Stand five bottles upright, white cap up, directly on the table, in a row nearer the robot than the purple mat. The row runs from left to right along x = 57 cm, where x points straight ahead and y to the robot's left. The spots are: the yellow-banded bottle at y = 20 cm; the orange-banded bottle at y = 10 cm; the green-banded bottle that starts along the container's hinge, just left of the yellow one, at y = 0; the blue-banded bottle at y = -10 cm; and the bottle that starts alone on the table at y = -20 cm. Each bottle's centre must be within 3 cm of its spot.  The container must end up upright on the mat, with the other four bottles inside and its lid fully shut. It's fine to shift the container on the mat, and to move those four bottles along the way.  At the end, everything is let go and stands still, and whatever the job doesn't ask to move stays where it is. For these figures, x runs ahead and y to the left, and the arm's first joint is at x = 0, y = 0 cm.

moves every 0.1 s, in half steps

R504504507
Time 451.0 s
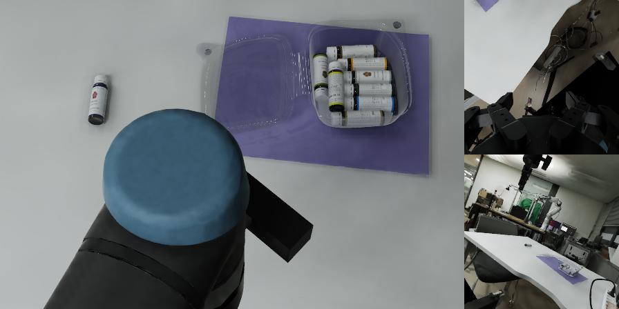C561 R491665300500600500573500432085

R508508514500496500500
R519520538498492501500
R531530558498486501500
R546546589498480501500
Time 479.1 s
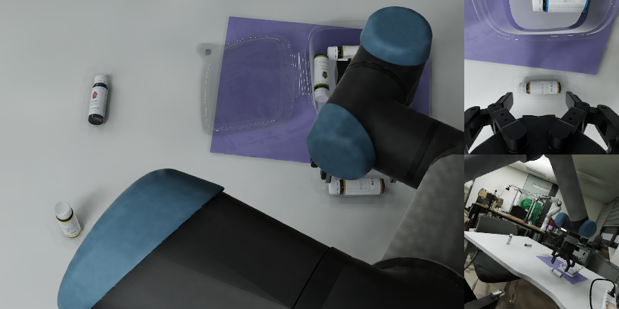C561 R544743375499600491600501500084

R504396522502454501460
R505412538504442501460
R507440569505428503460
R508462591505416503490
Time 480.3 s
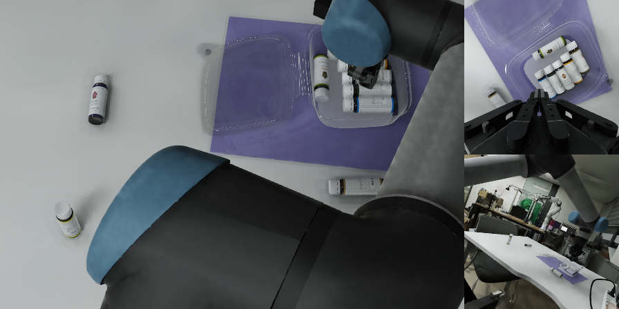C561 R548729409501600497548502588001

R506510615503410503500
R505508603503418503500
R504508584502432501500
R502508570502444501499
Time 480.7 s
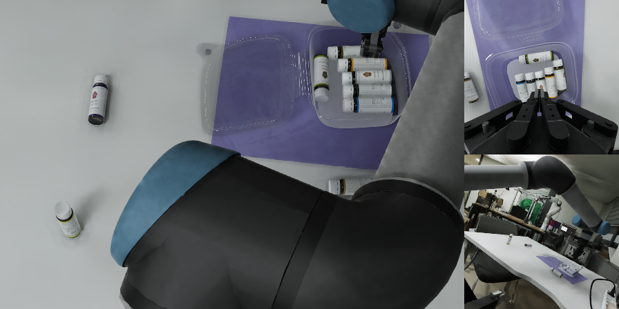C561 R549729422501600499516501599001

R500508550501460502499
R498506536501470502499
R496506522501482502499
R496506514500490500499
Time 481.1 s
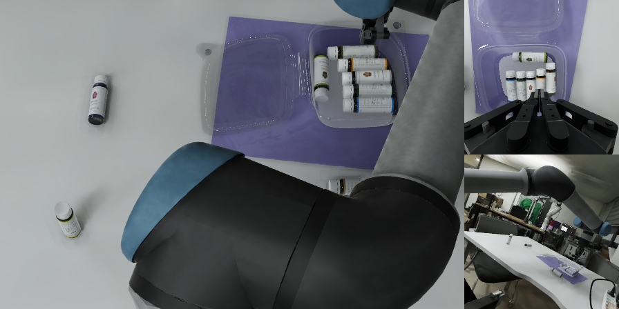C561 R550729427500600500502500600001

R496506507
R497506503
R496506501
R498506501
R498506501
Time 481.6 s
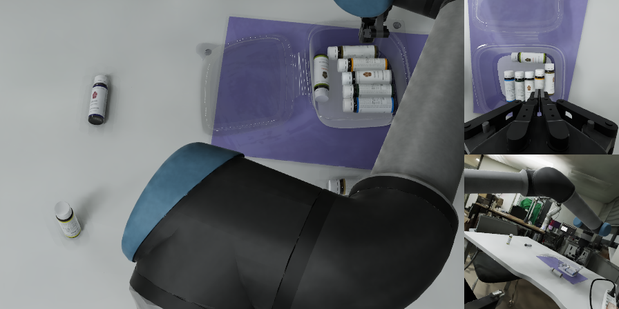C561 R549730428500600500500500600001

R498504501
hold
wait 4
R496510499
R491520498
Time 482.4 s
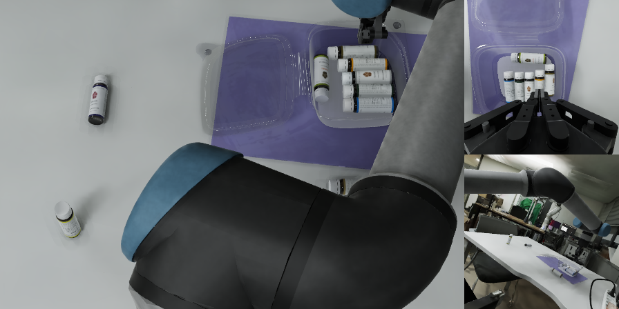C561 R549730428500600500500500600001

R483544499
R477564498
R479572498
R482576497
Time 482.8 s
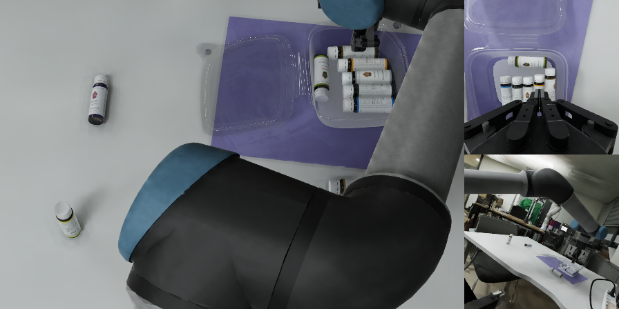C561 R547736428501600500500500600001

R487564498
R493554498
R495538497
R497524497
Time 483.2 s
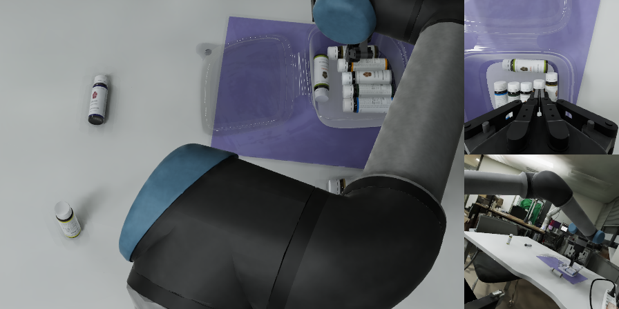C561 R546742428501600500500500600001

R497516497
R497510497
R497508497
R499506496
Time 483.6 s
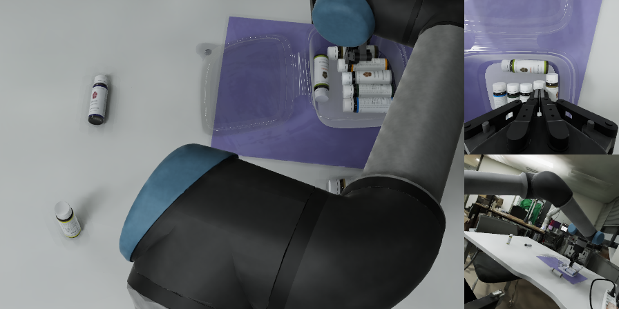C561 R546743428501600500500500600001

R499506498
R499504498
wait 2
R499502490
R499502484
R499502467
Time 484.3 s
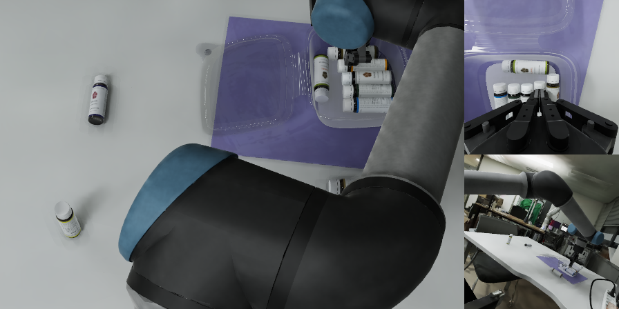C561 R546744427501600500500500600001

R499502452
R500502442
R500502435
R499502434
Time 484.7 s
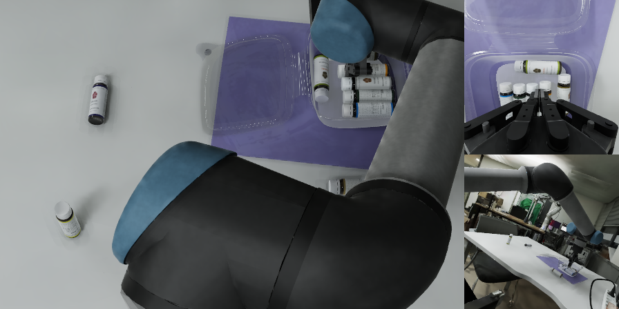C561 R545744422501600500500500600001

R501500431
R499486446
R497472461
R477468486
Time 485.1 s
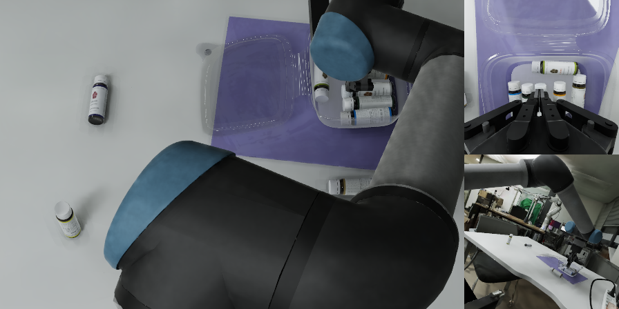C561 R545743415500600500500500600001

R459468508
R442474523
R430480533
R440494530
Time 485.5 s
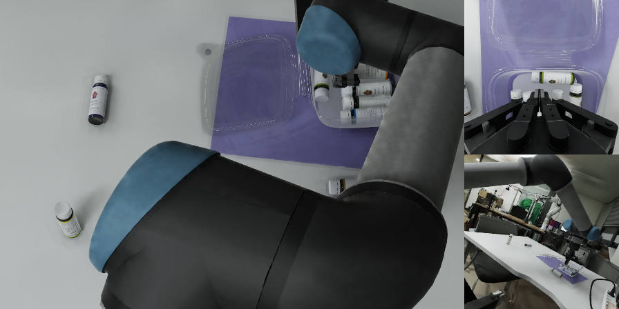C561 R539741416500600499500501600001

R455510525
R471518517
R484520511
R492514509
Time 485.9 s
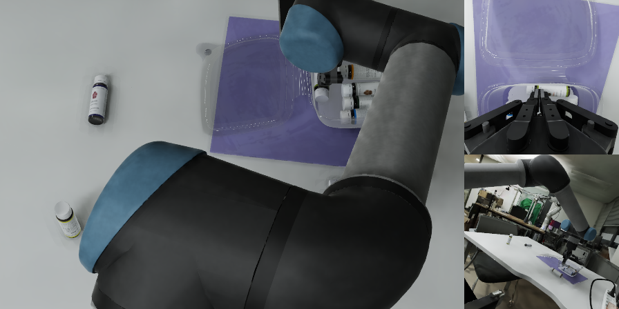C561 R534743418500600499500501600001

R498506507
R499504504
R499502504
R499502504
R499502502
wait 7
R507502502
R513502502
